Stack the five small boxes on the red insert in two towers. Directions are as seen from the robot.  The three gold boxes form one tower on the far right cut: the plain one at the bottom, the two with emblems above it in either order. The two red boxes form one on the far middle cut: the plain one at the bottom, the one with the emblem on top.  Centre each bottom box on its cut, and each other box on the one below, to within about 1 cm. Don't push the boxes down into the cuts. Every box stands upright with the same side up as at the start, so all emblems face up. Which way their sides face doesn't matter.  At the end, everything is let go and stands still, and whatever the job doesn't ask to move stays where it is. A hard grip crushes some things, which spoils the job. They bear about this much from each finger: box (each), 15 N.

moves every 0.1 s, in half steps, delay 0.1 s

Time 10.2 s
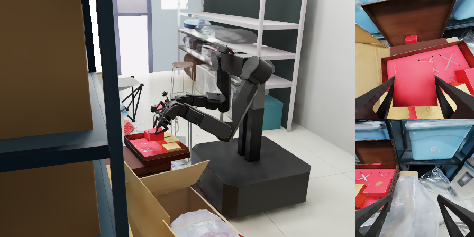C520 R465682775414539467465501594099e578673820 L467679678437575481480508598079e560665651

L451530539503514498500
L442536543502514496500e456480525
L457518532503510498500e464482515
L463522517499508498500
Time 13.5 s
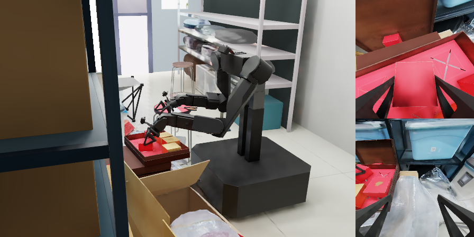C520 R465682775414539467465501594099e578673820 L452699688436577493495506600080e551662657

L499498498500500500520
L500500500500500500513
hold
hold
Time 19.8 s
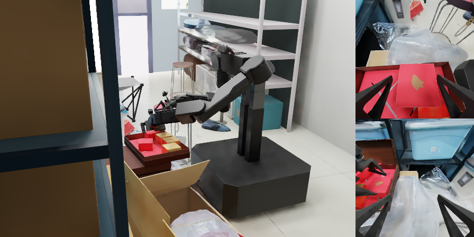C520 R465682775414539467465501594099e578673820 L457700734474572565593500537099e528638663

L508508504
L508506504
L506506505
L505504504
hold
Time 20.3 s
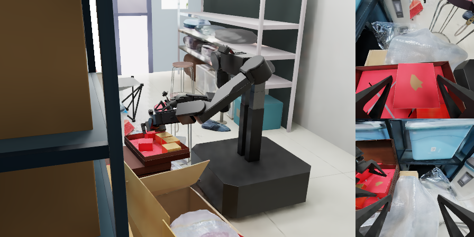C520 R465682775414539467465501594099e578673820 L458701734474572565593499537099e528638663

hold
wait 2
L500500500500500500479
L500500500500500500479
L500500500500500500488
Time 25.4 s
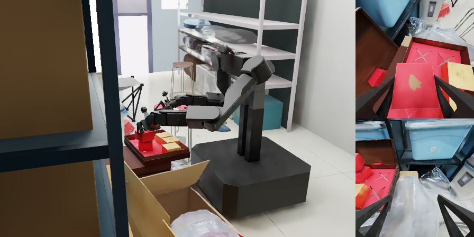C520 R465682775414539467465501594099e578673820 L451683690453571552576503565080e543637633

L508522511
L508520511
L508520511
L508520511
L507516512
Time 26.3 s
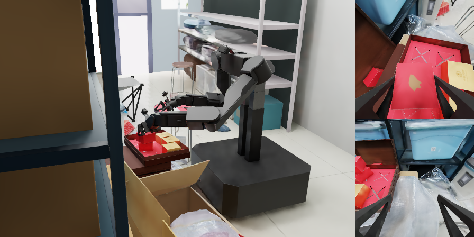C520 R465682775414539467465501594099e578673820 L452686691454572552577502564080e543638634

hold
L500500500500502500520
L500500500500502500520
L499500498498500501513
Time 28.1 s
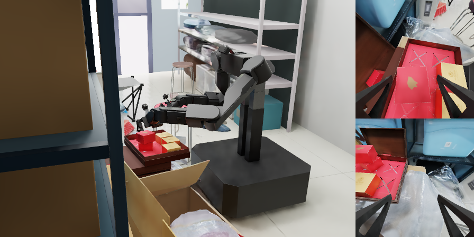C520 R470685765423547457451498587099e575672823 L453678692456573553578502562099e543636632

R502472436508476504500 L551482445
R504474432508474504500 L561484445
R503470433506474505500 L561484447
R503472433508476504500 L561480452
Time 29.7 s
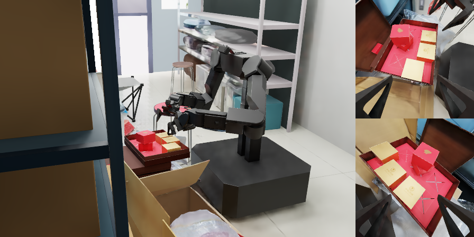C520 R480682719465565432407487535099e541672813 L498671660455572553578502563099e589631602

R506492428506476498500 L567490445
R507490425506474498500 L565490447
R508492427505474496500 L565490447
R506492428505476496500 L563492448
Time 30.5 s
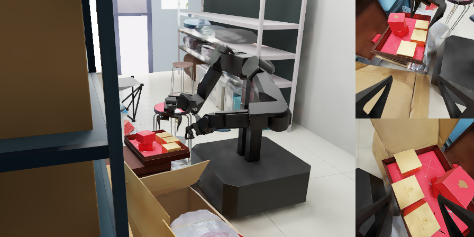C520 R486683695493574433401490499099e521668794 L520670645455572554578501563099e611618596

R508498427510474497500 L505494486
R507494430506476498500 L500494490
R506492428506478498500 L500494490
R510500430509474496500 L500494490
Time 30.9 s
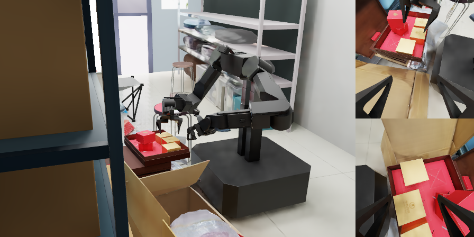C520 R489683683505578437402492482099e513663782 L522670644455572553578501563099e613617596

R510498430508478497500 L500494490
R505494436506482498500 L501496492
R503502450506482498500 L504498495
R503502453506484498500
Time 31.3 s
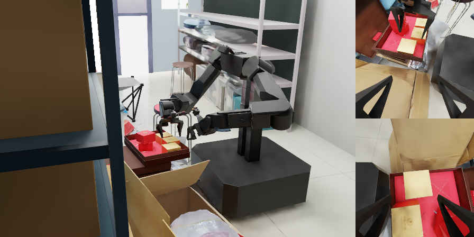C520 R491685673516581444406496467099e507658771 L521670643455572552577502563099e613616596

R501494457504488499500
R502492466502492499500
R501498474502494499500
R500500480
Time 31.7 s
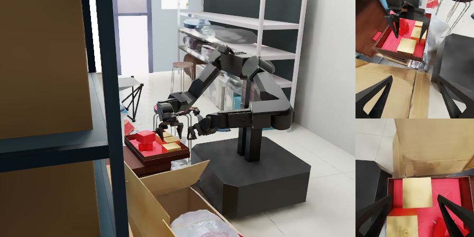C520 R493687667522582448408499460099e504654764 L522670643455572552577502563099e614616596

R499500478501496502500
R497500480501494504500e486478481
R497500480501494504500e484476482
R494498485501496504500
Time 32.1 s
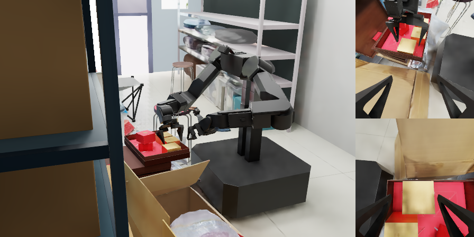C520 R494689665524582448409500458099e504653762 L522670643455572552577502563099e614616596

R493494488
R496492488
R498488487
R498488487
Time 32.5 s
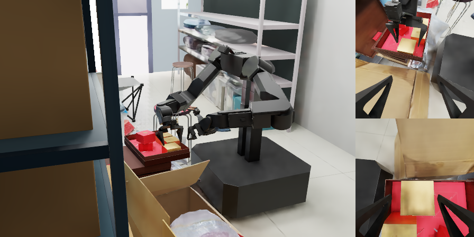C520 R493690665524582449409500457099e503651761 L522670643455572552577502563099e614616596

R498486487
R498488487
R497488490
R496494495
hold
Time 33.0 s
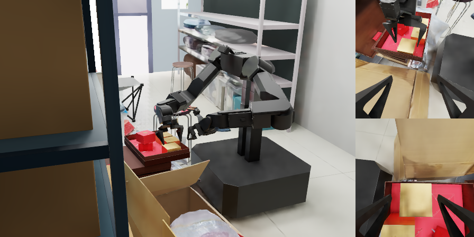C520 R493688663524582448410499457099e502651760 L522670643455572552577502563099e614616596

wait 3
R500514500
R498528501
R500524503
R502524503
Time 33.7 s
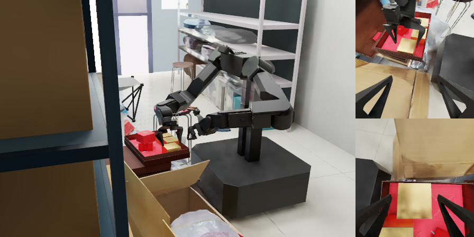C520 R492692663523583449410498457099e502651760 L522670643455572552577502563099e614616596

R504524499
R506528501
R507522502
R507520502
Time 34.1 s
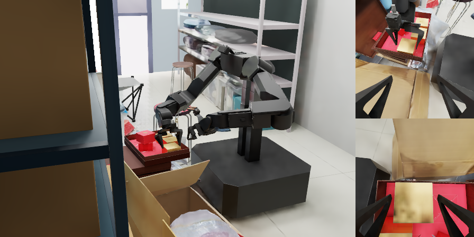C520 R492694663523583448410497457099e502651759 L522670643455572552577502563099e614616596

R508522501
R510524503
R510524503
R507520502e497496502
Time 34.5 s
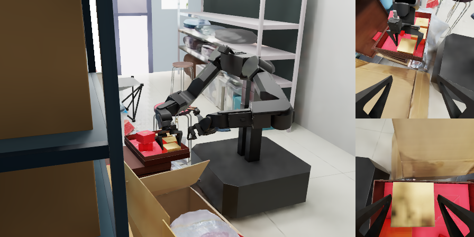C520 R491696663522583448410497457099e503651759 L522670643455572552577502563099e614616596

R507514502e496496501
R505508506
R496498505
R497498502
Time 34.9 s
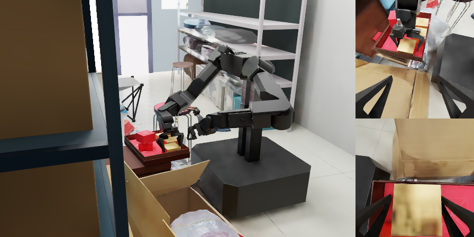C520 R493699663523583449411498455099e502650758 L522670643455572552577502563099e614616596

R497496502
R497498502
hold
R497500502
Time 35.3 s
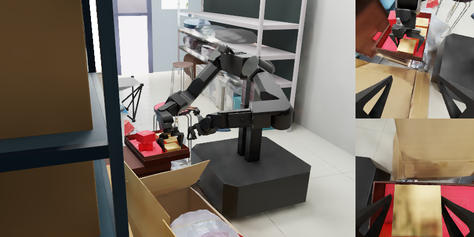C520 R494699662524583449410499456099e502650758 L522670643455572552577502563099e614616596

R497500502
R497500502
R497500502
hold
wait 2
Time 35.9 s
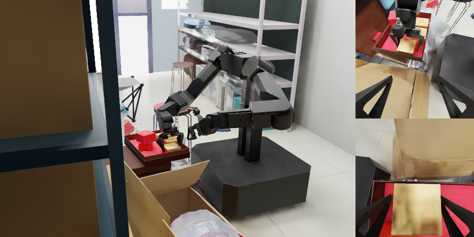C520 R493699663524583449410499456099e502650759 L522670643455572552577502563099e614616596

hold
R500500500500500500479
R500500500500500500479
R500500500500500500489
hold
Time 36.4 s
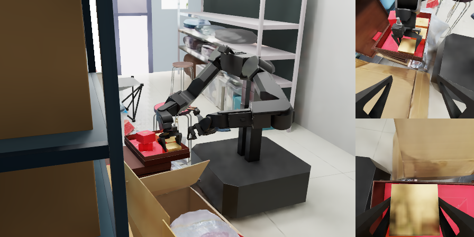C520 R493699663524583449410499456080e502650759 L522670643455572552577502563099e614616596

hold
hold
R498484504
R495468506
R491444504
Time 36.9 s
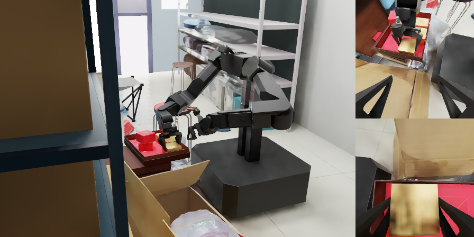C520 R493698664524583450410501457080e502650759 L522670643455572552577502563099e614616596

R496422498
R501418494496498505500
R502428493496496505500
R505458496495496504500
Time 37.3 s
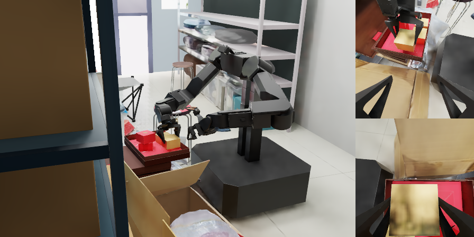C520 R492686665524583450410501457080e501649761 L522670643455572552577502563099e614616596

R502482496
R503496500
hold
hold
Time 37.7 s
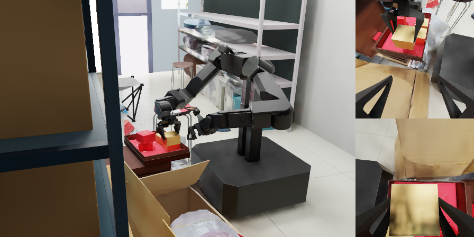C520 R492683664524583449410499456080e500648761 L522670643455572552577502563099e614616596

R504500499
R504500499
hold
hold
R501504502
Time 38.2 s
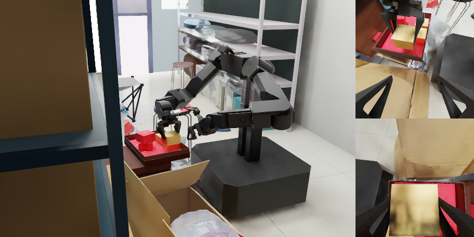C520 R492682664524583449410499456080e500648761 L522670643455572552577502563099e614616596

hold
R493482508500502500500
R486460515
R473450530498506497500
R454450539497510500500
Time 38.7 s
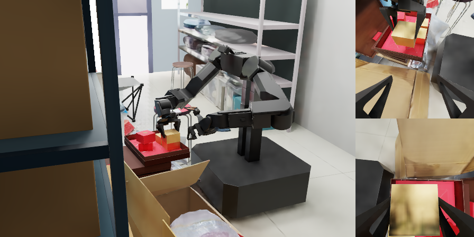C520 R491679667524583450410500457080e499647764 L522670643455572552577502563099e614616596

R447452539497512502500
R447460542498510501500e470464547
R451466541497510500500e470460547
R443474550501510504500
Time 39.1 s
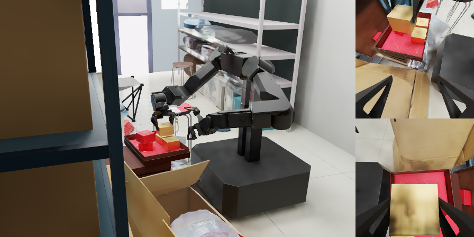C520 R481672675520582447406501465080e496644772 L522670643455572552577502563099e614616596

R447482549500510500500
R451484544499510498500
R446482545499512498500
R438484551499514498500e484466542
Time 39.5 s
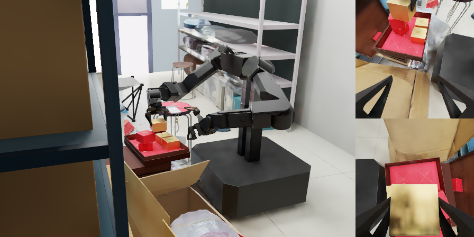C520 R472670685516583446404500471080e493640780 L522670643455572552577502563099e614616596

R435492553499516498500e484466542
R435500556503516498500
R439506553502516496500
R440506550499514496500
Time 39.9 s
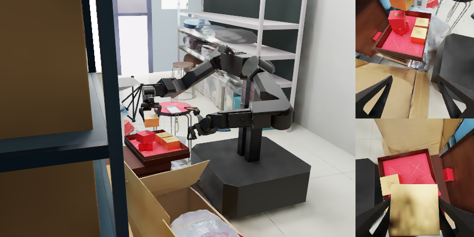C520 R462669695511582444402500479080e491635788 L522670643455572552577502563099e614616596

R435504553500516497500
R429508555500518497500
R432514556500516497500
R433518555502516496500
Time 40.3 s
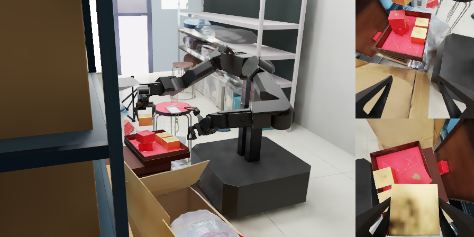C520 R452670704509581443401501487080e491633793 L522670643455572552577502563099e614616596

R440534550503516498500
R447546542502516499500
R471564524500510497500
R487578512502506496500
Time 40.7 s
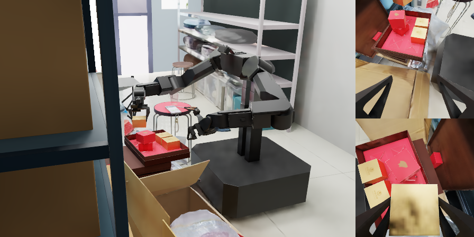C520 R441678712502582442400499495080e490632794 L522670643455572552577502563099e614616596

R500574500501504494500
R511578492501502492500
R517580490502498493500
R517576492504500492500
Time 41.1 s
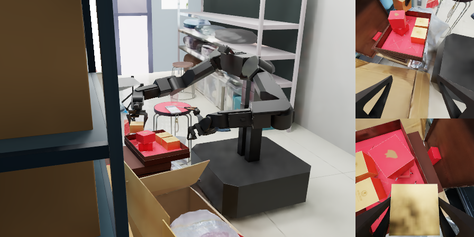C520 R439688712501581441400498496080e490633791 L522670643455572552577502563099e614616596

R515564496504502492500
R513552498502502493500
R515546496502500493500
R513544498504500495500
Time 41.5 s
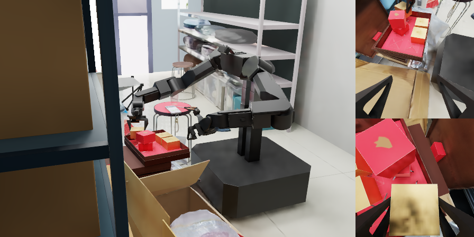C520 R439694712502581441400499496080e490634788 L522670643455572552577502563099e614616596

R514540495504500495500
R512534493
R511534494
R511532494
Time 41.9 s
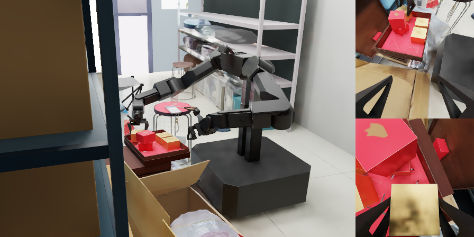C520 R440699712502581442400500496080e490634787 L522670643455572552577502563099e614616596

R508528494
R508520494
R508514494
R505510494
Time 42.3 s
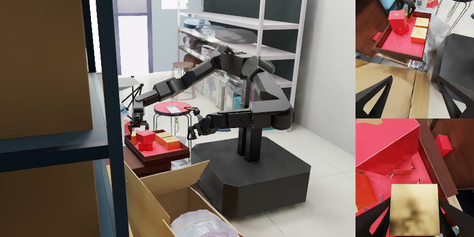C520 R441702712503582442400501496080e490634785 L522670643455572552577502563099e614616596

R505508494
R506510495
R506508495
R502504496
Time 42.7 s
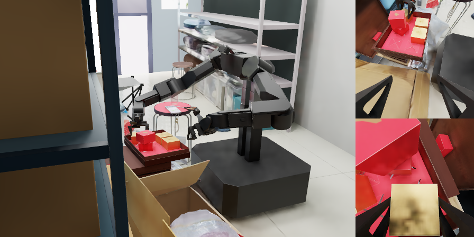C520 R441702712503582442400501496080e490634785 L522670643455572552577502563099e614616596

hold
hold
hold
hold
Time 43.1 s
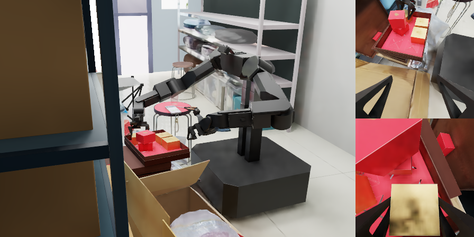C520 R441703711504582443400502496080e490634784 L522670643455572552577502563099e614616596

R500500500500500500521
R502500499500500500521
R502500499500500500513
hold
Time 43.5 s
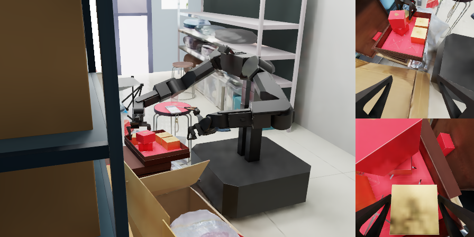C520 R441703711504582443400502496098e490634784 L522670643455572552577502563099e614616596

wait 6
R494474499
R489450498
R499426498
R505412504495498504500
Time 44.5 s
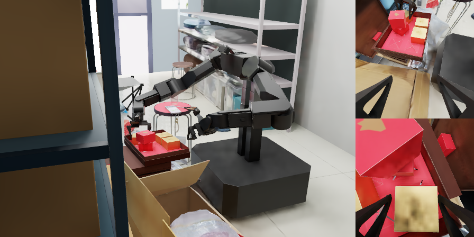C520 R442699710506583445400504496099e490635785 L522670643455572552577502563099e614616596

R530428507492492506500
R563468508497490502500
R581486502498488501500
R580484497497486502500
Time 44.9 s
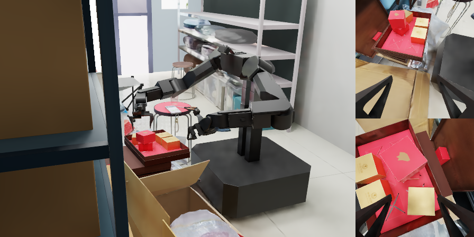C520 R448687710506582443400503493099e493637794 L522670643455572552577502563099e614616596

R572474493494486502500
R574476495497486502500
R577488493497486502500
R580492487496484501500
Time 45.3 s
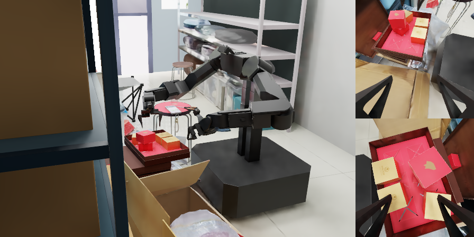C520 R462682708511580441401502484099e497642799 L522670643455572552577502563099e614616596

R579494486497484500500
R576496481496484501500
R575500474496482501500e518528491
R576506468497480500500
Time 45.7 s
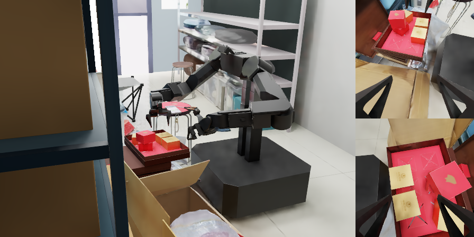C520 R475681704516579441403501475099e500646800 L522670643455572552577502563099e614616596

R570512453494480499500
R555514449494482499500
R540524460497486500500
R531526472499490498500
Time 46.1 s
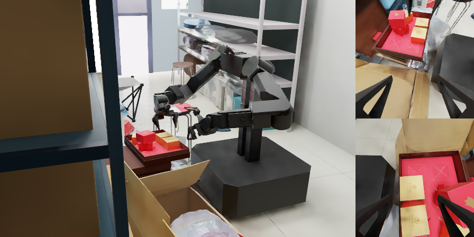C520 R487681696523577440407499463099e502650795 L522670643455572552577502563099e614616596

R519528486503494498500
R511534494
R505536496
R504534499
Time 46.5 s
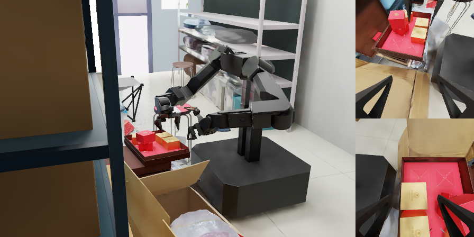C520 R490683692525576440409498459099e502651791 L522670643455572552577502563099e614616596

R506534501503500498500
R506534501
R506532501
R506532501502500496500
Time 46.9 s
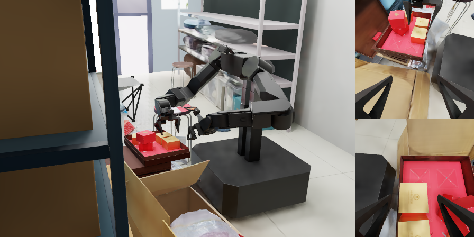C520 R490687691525576441409498459099e502652790 L522670643455572552577502563099e614616596

R504526502
R502520503
R502516503
R502514503
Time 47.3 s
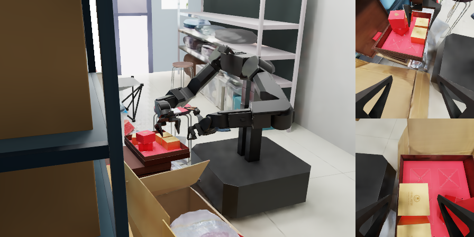C520 R490688691526576440409499458099e503653789 L522670643455572552577502563099e614616596

R502516503
R504514505
R504512505
R501506502
hold
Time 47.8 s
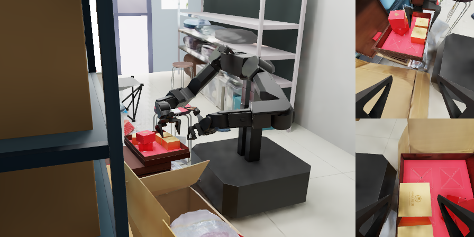C520 R491690691527576441409500459099e503653789 L522670643455572552577502563099e614616596

hold
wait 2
R500512500
R500522500
R504524499
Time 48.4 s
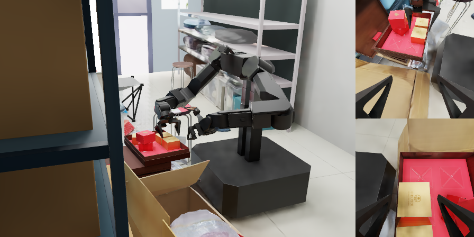C520 R490692691526577441409499458099e503653789 L522670643455572552577502563099e614616596

R504518499
R502512499
R500514500
R501516502
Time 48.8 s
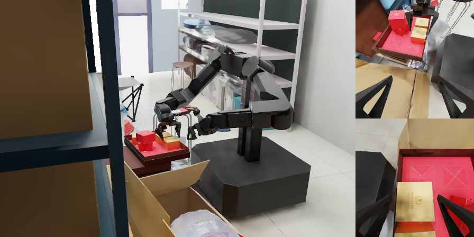C520 R491695691526577441409499458099e504654788 L522670643455572552577502563099e614616596

R503518500
R503516500
R502510499
hold
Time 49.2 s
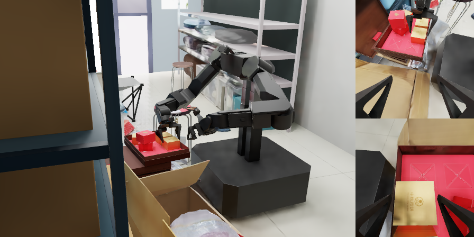C520 R491697691527577442409500458099e505655787 L522670643455572552577502563099e614616596

hold
hold
hold
R500500500500500500479
R500500500500500500479
